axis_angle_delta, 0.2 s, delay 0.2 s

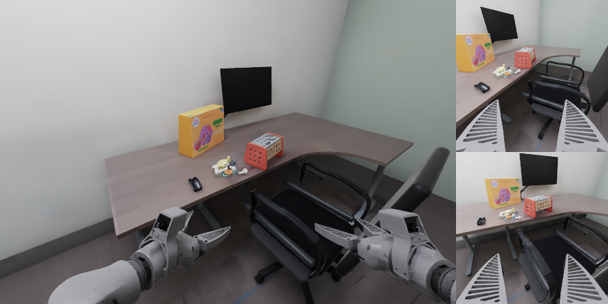R 424 -301 209, 88 15 -45, 17 -99 0, 119. L 434 81 208, 81 -43 -40, -47 -88 0, 119. Base. Head 0 27. Camera 41 24 650, 89 0 -46, 0 -100 0

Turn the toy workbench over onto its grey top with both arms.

right gripper: 11.9
base: 1.9 0.6 0.0
